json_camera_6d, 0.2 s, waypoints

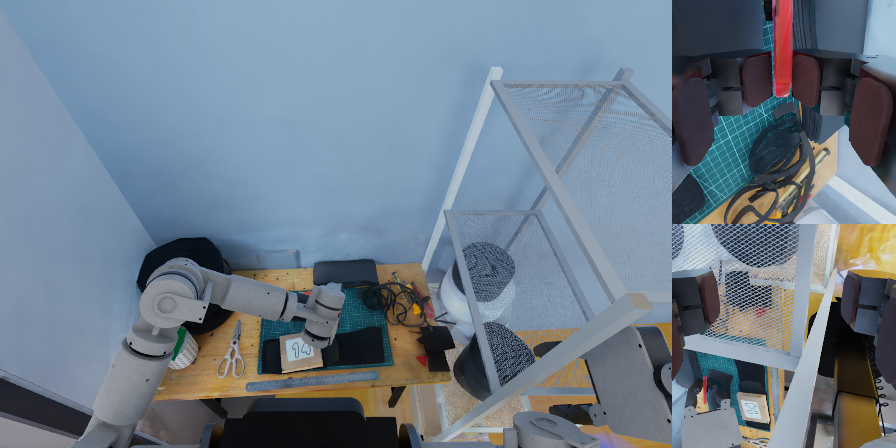R 459 334 741, -2 41 91, 2 91 -41, 101. L 10 262 1248, 13 0 99, 13 -99 -1, 20. Camera 1195, 1 -64 -77
{"right": {"position": [0.459, 0.334, 0.741], "rotation": [1.000, -0.005, 0.026, 0.015, 0.911, -0.411], "gripper": 0.101}, "left": {"position": [0.010, 0.262, 1.248], "rotation": [-0.983, -0.129, 0.129, 0.128, -0.992, -0.015], "gripper": 0.020}}

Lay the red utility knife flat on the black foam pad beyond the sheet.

{"right": {"position": [0.459, 0.331, 0.740], "rotation": [1.000, -0.004, 0.025, 0.014, 0.912, -0.410], "gripper": 0.101}, "left": {"position": [0.002, 0.264, 1.249], "rotation": [-0.987, -0.114, 0.110, 0.115, -0.993, -0.003], "gripper": 0.019}}
